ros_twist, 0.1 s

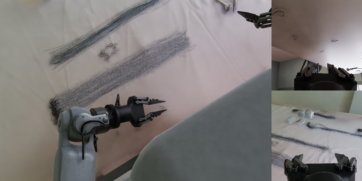R 299 -454 226, 76 29 -58, 37 -93 1, 89. L 186 -126 44, -26 -84 -48, 93 -35 12, 26. Camera 116 17 1091, 15 -9 -98, -52 -85 0

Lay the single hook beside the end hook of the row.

right_twist: {linear: {x: 0.000, y: 0.000, z: 0.000}, angular: {x: 0.00, y: 0.00, z: 0.00}}
right_gripper: {position: 0.089}
left_twist: {linear: {x: -0.004, y: 0.001, z: 0.002}, angular: {x: -0.52, y: -1.62, z: -1.00}}
left_gripper: {position: 0.026}
